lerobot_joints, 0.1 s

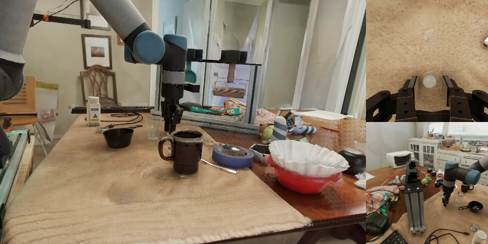R joints -193 -70 118 -138 -88 -13, 521 29 32, -1 3 -100, 0 -100 -3, 31. Camera 195 -672 245, 46 86 -24, 89 -46 5
{"j1.pos": -192.5, "j2.pos": -69.6, "j3.pos": 118.3, "j4.pos": -137.6, "j5.pos": -88.2, "j6.pos": -12.6, "grip.pos": 37}

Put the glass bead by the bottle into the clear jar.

{"j1.pos": -192.5, "j2.pos": -69.1, "j3.pos": 118.7, "j4.pos": -138.4, "j5.pos": -88.2, "j6.pos": -12.5, "grip.pos": 37}
